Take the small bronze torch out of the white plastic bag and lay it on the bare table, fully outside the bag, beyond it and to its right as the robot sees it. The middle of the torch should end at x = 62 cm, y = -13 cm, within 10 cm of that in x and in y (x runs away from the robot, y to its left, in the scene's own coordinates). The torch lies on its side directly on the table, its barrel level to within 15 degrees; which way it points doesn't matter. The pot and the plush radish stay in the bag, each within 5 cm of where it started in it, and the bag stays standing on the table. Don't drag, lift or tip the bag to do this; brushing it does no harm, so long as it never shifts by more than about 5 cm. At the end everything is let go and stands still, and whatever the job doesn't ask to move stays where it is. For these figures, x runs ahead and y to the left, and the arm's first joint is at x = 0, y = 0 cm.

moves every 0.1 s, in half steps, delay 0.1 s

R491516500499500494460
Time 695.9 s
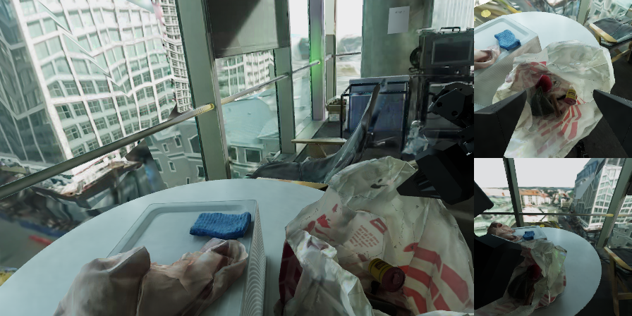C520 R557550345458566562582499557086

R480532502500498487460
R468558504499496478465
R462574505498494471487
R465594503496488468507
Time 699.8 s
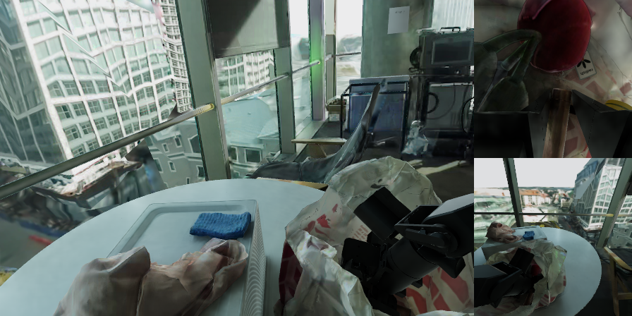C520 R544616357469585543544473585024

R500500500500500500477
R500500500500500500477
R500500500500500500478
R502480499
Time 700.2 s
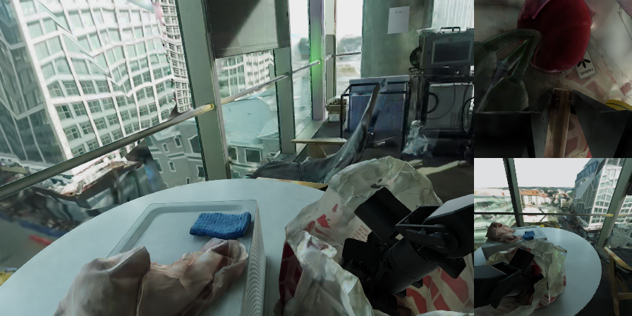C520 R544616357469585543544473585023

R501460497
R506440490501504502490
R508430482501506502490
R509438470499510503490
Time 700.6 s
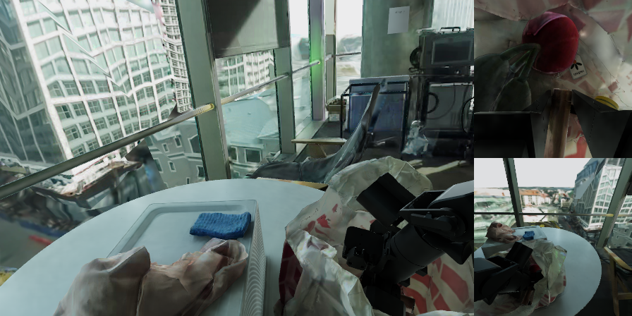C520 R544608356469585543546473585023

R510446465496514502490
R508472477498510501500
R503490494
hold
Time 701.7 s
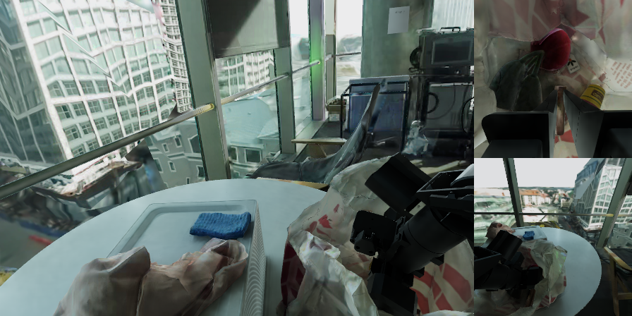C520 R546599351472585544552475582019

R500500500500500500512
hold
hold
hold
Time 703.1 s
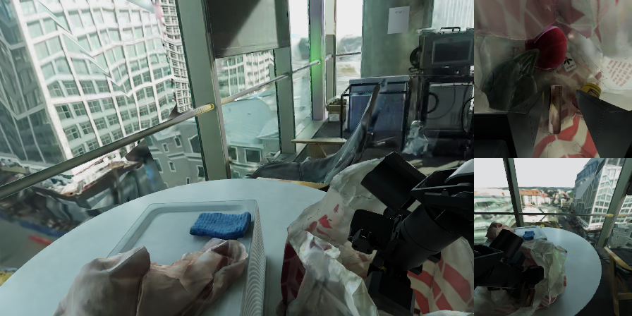C520 R547600353477586546553472580041

R510540510500514479500
R506550506500512479500
R503554501500508487500
R500548500499506494500
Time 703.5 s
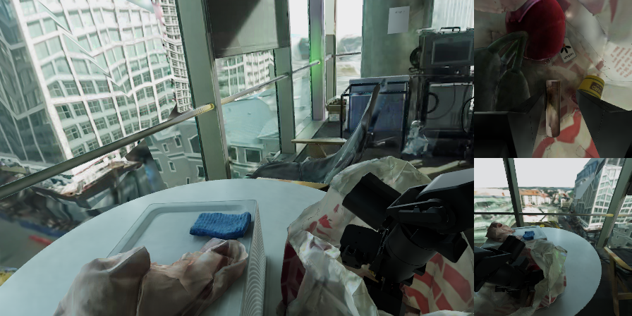C520 R549608355493588547555464575041

R500536500
R500526500
R500522500
R501522497
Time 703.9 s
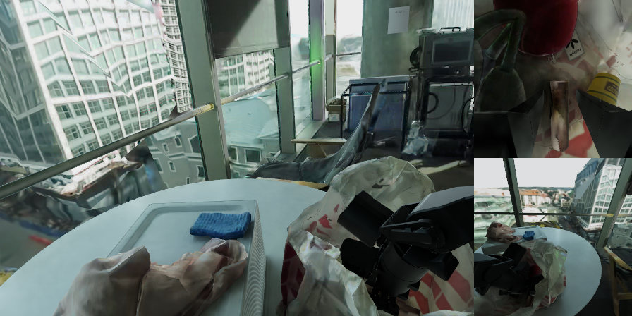C520 R549615355496588547556463574041

R501514497
R499506498
hold
hold
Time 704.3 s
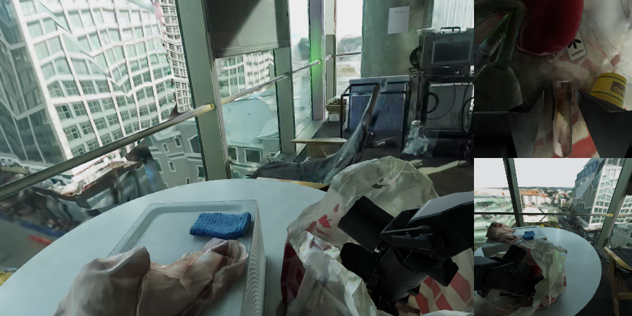C520 R549617355495588547556463574041

hold
R500502500500500500460
R500502500500500500460
R502502499500500500473
R500500500500500500479
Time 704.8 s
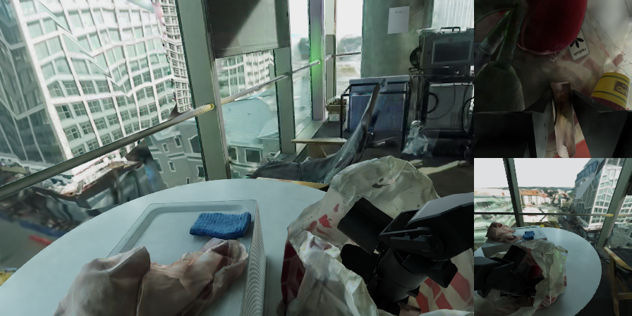C520 R549617355496588547556463574021

R500498500500500500479
R500498500500500500479
R500486500
R500472500
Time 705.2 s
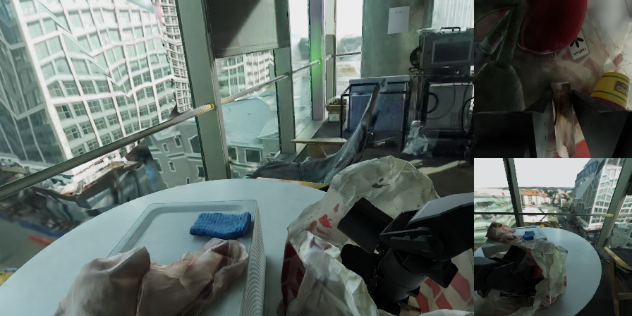C520 R549617355496588547556463574021

R498454501
R498444501
R500438500
R500438500
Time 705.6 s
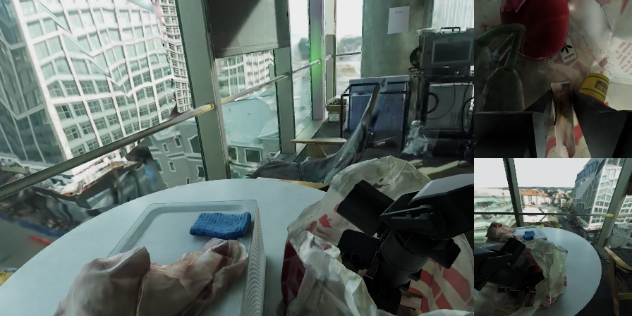C520 R549608355496588547556463574021

R498442501
R498448501
R500470500
R501490502
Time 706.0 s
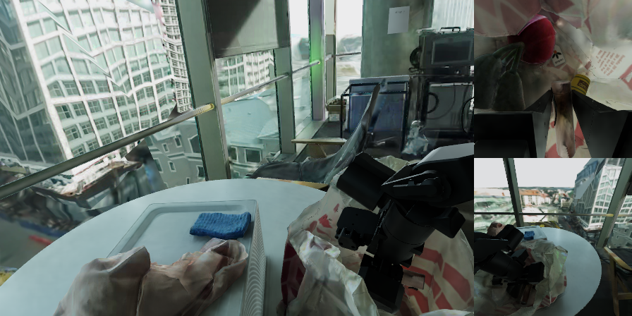C520 R549598355496588547556463574021

hold
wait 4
R496496493501496506490
R494494485500494513490
R494482472502492524490
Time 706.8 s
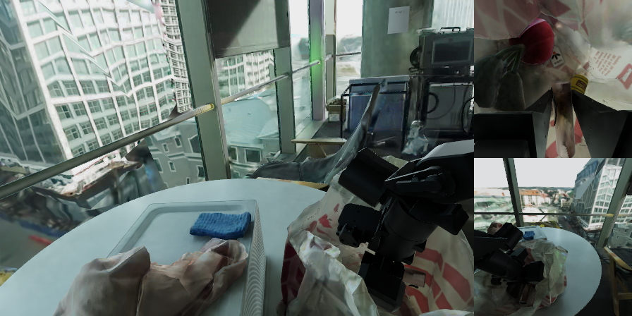C520 R548597354493588547557464574021

R491470464502492533490
R509428466505502525490
R525394470506512515490
R538372491507526508490
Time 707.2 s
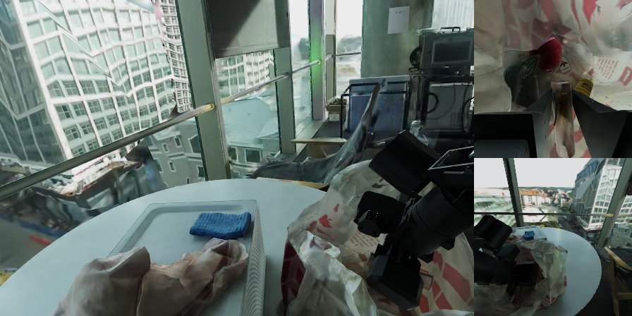C520 R549586348477584549561473575021

R541376505507532505490
R549380530508538507490
R554390545508540507490
R556406574510536506490
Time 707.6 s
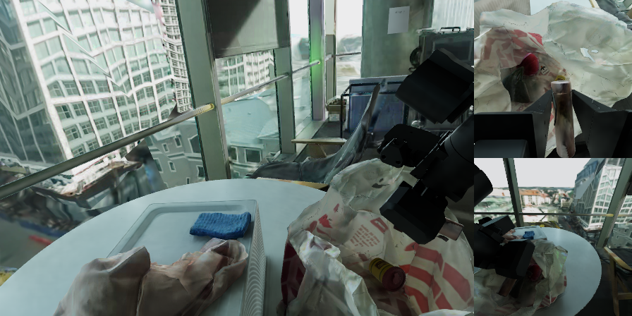C520 R557562351485580558577473558021

R552424590512530505490
R538448611510520506490
R525464621508512507490
R515488628510508506490
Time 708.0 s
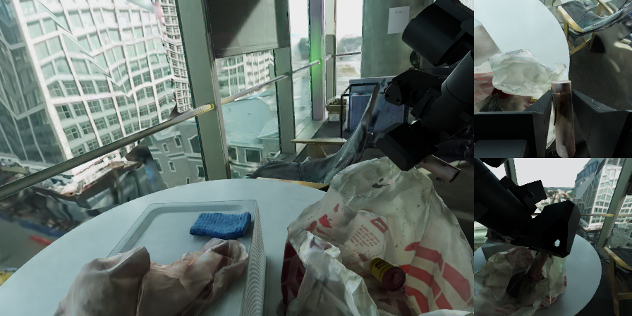C520 R566548371494576565588473540021

R509504629513508507490
R501534623515508507490
R496554618516506509490
R484574609509502504490
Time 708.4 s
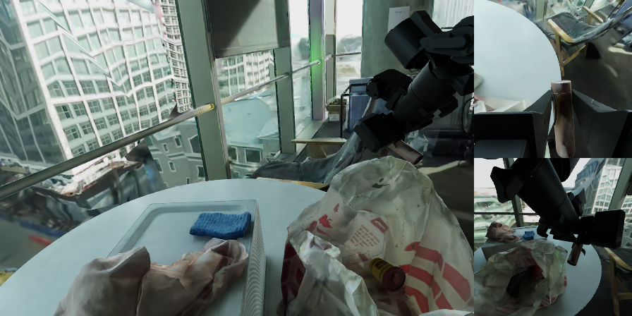C520 R567551396494569572591475532021

R478584601
R472592586498500496490
R472600577
R473610563496502497490
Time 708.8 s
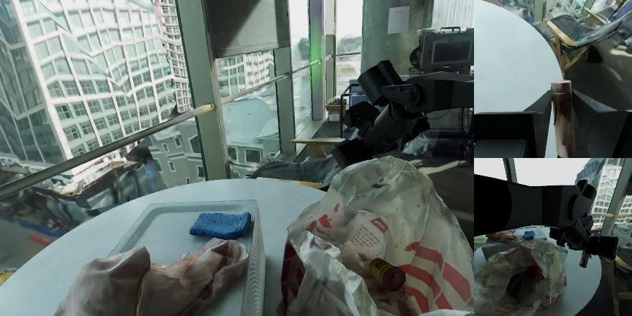C520 R563570415493568573592475531021

R472616549494502497490
R481614536494502497490
R482606526494502497490
R491592516491502496490
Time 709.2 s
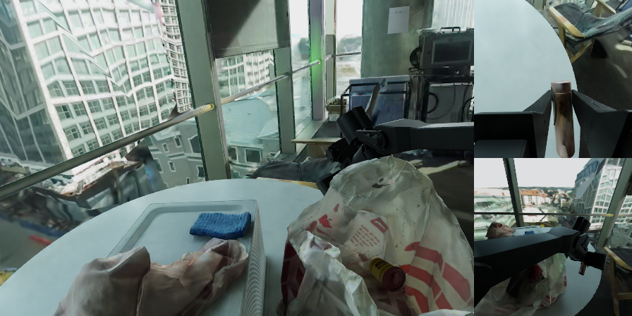C520 R558593424496571570591474532021

R494580510489502497490
R496558505492502498490
R497548504494502497490
R499534503
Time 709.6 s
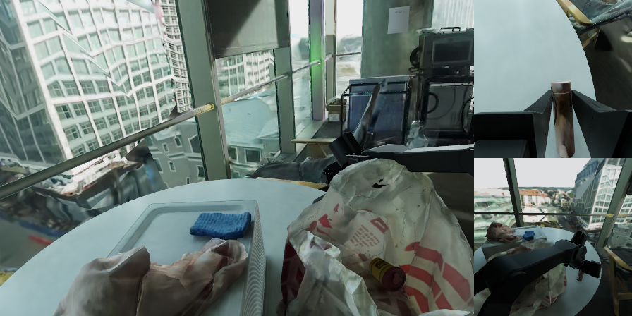C520 R557608426498575566591474532021

R500524500496502497490
R500512500
hold
hold
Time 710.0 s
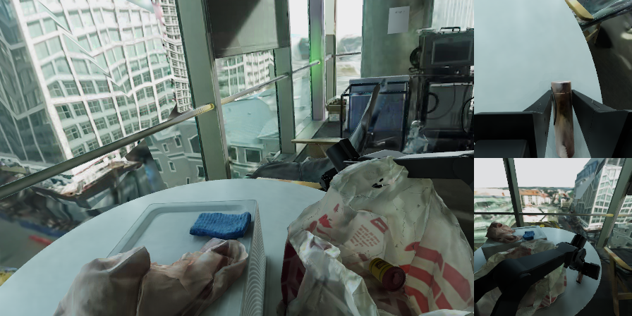C520 R557611427500576564591473532021

R499504498
R499504498
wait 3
R502512499
R502522499501500502490
R499524498
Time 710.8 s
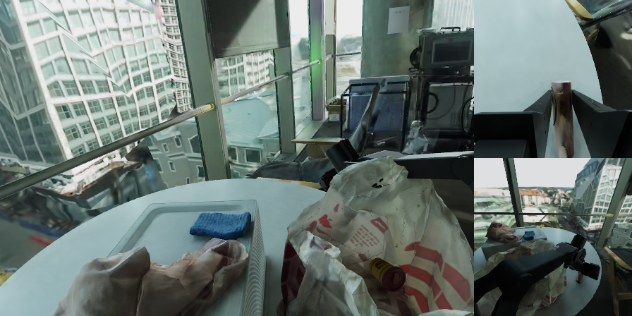C520 R557612427500576565591473531021

R500520500503500501490
R499510498
R499508498
R499506498
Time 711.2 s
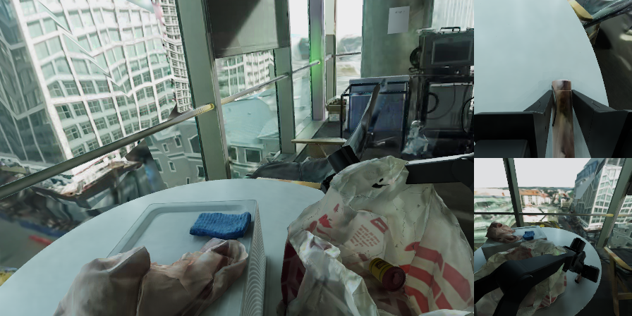C520 R557615427500575566591473531020

R498504496
R499506498
R499504498
hold
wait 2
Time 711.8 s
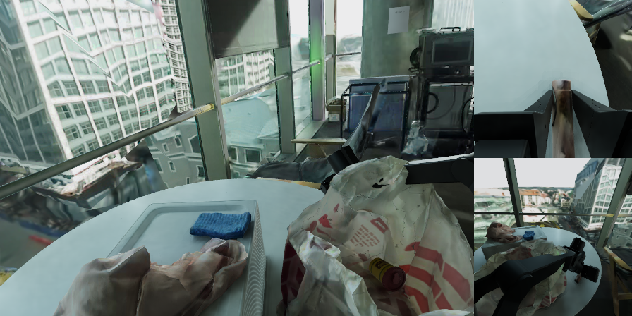C520 R557615427500575566591473531020

hold
R502502499500500500520
R502502499500500500520
R502502499498500501519
R499494503
R496494502
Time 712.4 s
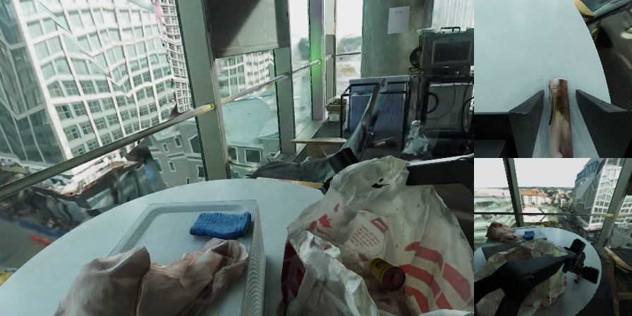C520 R558616426500576565591473531040

hold
R501496502
R502480499504498500500
R505462497507498501500
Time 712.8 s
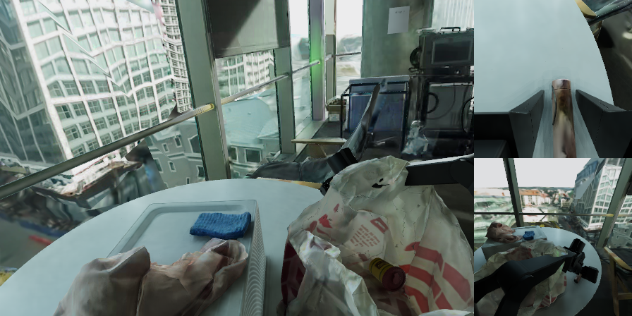C520 R557616426499576565591474532040

R507438492508498502500
R508422489509498504500
R507412485509498509500
R510412481508498511500
